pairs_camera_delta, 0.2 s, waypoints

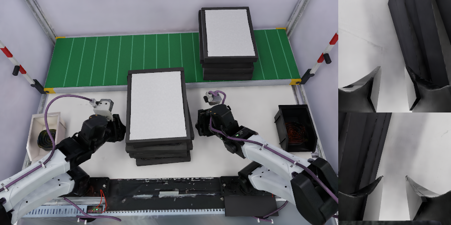R 129 44 967, -36 -31 88, 93 -21 31, 37. L -192 59 952, 31 -41 86, 95 5 -31, 37. Camera 953, -4 -46 -89

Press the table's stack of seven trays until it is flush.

R: position x=+8 y=+40 z=-30 rotation rx=-3.5 ry=+2.6 rz=+1.4 grip=+1 | L: position x=-6 y=+54 z=-17 rotation rx=-6.0 ry=-3.3 rz=-1.5 grip=+1
